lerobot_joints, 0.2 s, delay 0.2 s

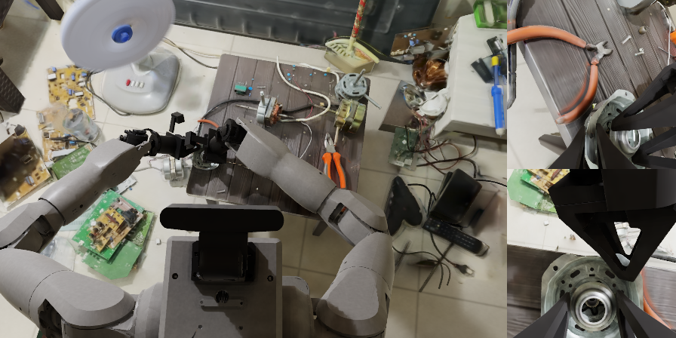R joints -38 -22 62 85 4 -43 55, 535 109 38, 1 48 -87, 100 -1 0, 41. L joints 35 51 -64 -86 78 33 23, 565 143 29, 22 -77 -60, -52 -61 60, 11. Camera -10 -37 1384, 35 -1 -94, 3 -100 2
{"right_j1.pos": -38.1, "right_j2.pos": -21.6, "right_j3.pos": 62.3, "right_j4.pos": 84.6, "right_j5.pos": 3.9, "right_j6.pos": -42.8, "right_j7.pos": 55.1, "right_grip.pos": 45, "left_j1.pos": 34.8, "left_j2.pos": 51.0, "left_j3.pos": -64.1, "left_j4.pos": -85.7, "left_j5.pos": 77.8, "left_j6.pos": 32.9, "left_j7.pos": 22.9, "left_grip.pos": 12}

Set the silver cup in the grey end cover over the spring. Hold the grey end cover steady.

{"right_j1.pos": -37.5, "right_j2.pos": -21.3, "right_j3.pos": 62.3, "right_j4.pos": 84.0, "right_j5.pos": 3.8, "right_j6.pos": -42.0, "right_j7.pos": 54.7, "right_grip.pos": 40, "left_j1.pos": 34.6, "left_j2.pos": 50.9, "left_j3.pos": -64.0, "left_j4.pos": -85.8, "left_j5.pos": 78.0, "left_j6.pos": 32.7, "left_j7.pos": 22.9, "left_grip.pos": 6}
